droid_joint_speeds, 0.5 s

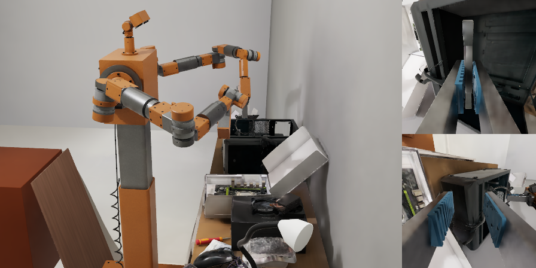R joints -10 50 15 -105 106 60 -119, 398 -107 278, 0 71 -71, 1 71 71, 32. L joints -8 56 2 -91 71 -68 -59, 473 167 246, 6 -45 -89, -7 89 -45, 7. Camera 473 -1775 862, -10 93 -34, 99 10 0

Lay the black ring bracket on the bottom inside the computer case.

[0.00, 0.00, 0.00, 0.00, 0.00, 0.00, 0.00, 0.64, 0.28, 0.27, 0.23, 0.22, 0.31, 0.19, -0.05, 1.00]
